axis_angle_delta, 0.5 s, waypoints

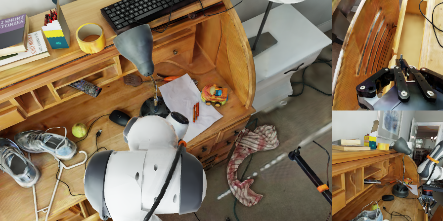R 362 -91 171, -21 46 -86, 93 36 -3, 12. Camera 32 -61 1311, 46 -16 -87, -33 -94 0

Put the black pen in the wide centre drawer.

position: -0.2 -0.4 -1.4; rotation: 0.23 0.11 0.97 26.6; gripper: 0.0
